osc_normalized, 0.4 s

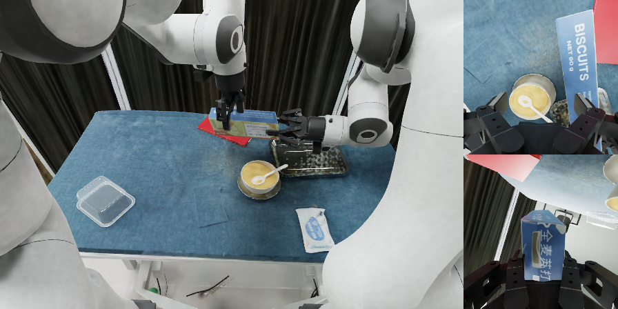R 532 -129 156, 21 97 -12, -94 17 -30, 36. L 489 -6 213, -5 -11 -99, 91 -41 0, 85. Camera -129 4 686, 71 -1 -71, 1 -100 2

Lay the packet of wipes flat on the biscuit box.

[0.031, -0.356, -0.054, -0.037, -0.281, 0.108, 1.00, -0.267, -0.206, -0.137, 0.014, -0.012, -0.185, -0.99]
